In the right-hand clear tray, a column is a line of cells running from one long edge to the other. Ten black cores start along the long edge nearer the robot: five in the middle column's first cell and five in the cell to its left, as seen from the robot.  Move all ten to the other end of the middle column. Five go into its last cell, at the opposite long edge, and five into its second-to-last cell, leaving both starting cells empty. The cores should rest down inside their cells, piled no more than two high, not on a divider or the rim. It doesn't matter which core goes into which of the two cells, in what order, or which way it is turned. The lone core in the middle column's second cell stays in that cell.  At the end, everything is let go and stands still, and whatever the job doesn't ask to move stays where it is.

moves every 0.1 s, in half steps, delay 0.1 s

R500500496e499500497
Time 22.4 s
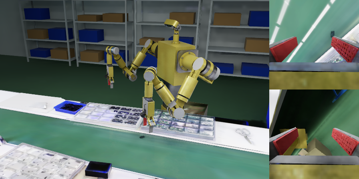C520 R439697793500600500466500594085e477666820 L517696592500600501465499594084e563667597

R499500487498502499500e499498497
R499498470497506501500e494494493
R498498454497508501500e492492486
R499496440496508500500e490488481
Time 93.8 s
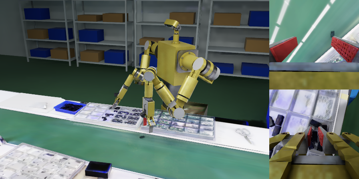C520 R451714719450587501501500600015e503675783 L517696592500600501465499594084e563667597

hold
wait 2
R500490500
R500480500
R500444500
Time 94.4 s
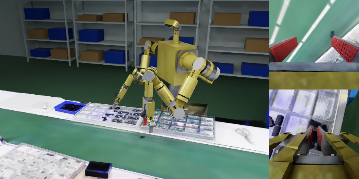C520 R451713719450587501501500600013e502674782 L517696592500600501465499594084e563667597

R500408500
R500442496
R500486496
hold
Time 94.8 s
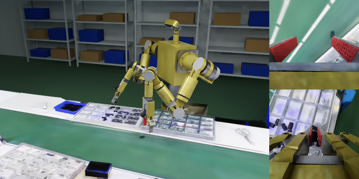C520 R451701719450586501501500600013e500670777 L517696592500600501465499594084e563667597

hold
R497502490500496500500e496498499
R492506465503480499500e487492499
R486514435505462498500e475484499
R482518412505450498500e467476498
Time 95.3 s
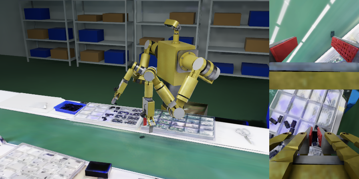C520 R451702713451587496489499599013e498668777 L517696592500600501465499594084e563667597

R484522396505442498500e458468497
R486522392504438500500e453462499
R491524396503436499500e453458499
R493520401501440498500e455456500
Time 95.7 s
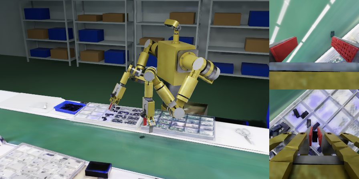C520 R448707690459588478446496584013e490661777 L517696592500600501465499594084e563667597

R491512411497448497500e458454499
R491502424494456498500e461456500
R489496440494466500500e470462501
R488492459494476500500e478472502
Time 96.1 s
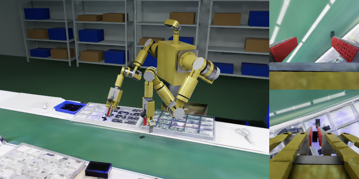C520 R447710671472588462418498557013e481653777 L517696592500600501465499594084e563667597

R490494477496486500500e486484503
R494498493e496494500
hold
hold
